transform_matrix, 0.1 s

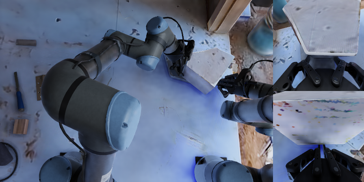R 413 -348 16, 43 61 -67, 81 -59 -1, 12. L 474 -194 47, -17 -52 -84, -95 32 0, 88. Camera 74 16 973, 29 2 -96, 3 -100 -1
right matrix: 0.404 0.809 0.427 0.413 0.537 -0.587 0.605 -0.348 0.740 -0.015 -0.672 0.016; gripper: 0.012
left matrix: -0.267 -0.948 -0.172 0.474 -0.794 0.317 -0.519 -0.194 0.547 -0.002 -0.837 0.047; gripper: 0.088

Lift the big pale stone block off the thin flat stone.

right matrix: 0.387 0.814 0.433 0.415 0.537 -0.581 0.612 -0.345 0.749 -0.004 -0.662 0.026
left matrix: -0.274 -0.946 -0.174 0.471 -0.785 0.324 -0.528 -0.199 0.556 -0.008 -0.831 0.057
